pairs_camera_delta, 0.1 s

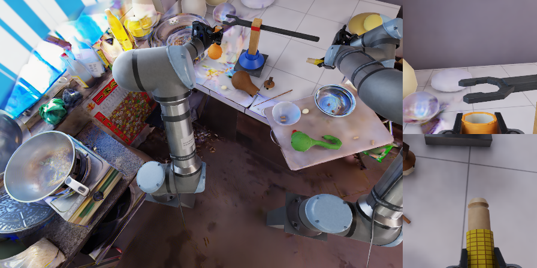R 596 -356 1014, -30 5 95, 45 -87 19, 28. L 84 -509 994, 60 -66 45, 80 52 -30, 34. Camera 973, -11 -41 -91

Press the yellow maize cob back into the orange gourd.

R: position x=-32 y=-15 z=-71 rotation rx=+4.0 ry=+1.3 rz=-9.5 grip=-28 | L: position x=+0 y=+0 z=+0 grip=-34
